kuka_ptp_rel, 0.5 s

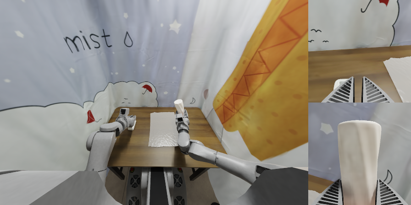R joints -64 -43 -57 -101 25 -4 -63, 452 -228 141, 97 -21 -12, -14 -90 41, 63. L joints 93 -3 1 -139 13 61 -16, 381 192 152, 81 -11 -57, -13 -99 0, 14. Base. Camera -110 25 696, 78 -1 -63, -1 -100 0

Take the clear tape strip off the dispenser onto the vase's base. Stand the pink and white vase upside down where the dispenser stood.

R: PTP_REL {A1 -10.53, A2 10.99, A3 15.94, A4 19.13, A5 -3.65, A6 29.97, A7 4.55}
R: GRIP(55.5)
L: PTP_REL {A1 -5.36, A2 0.38, A3 10.92, A4 -1.22, A5 2.02, A6 3.43, A7 1.55}
L: GRIP(6.1)
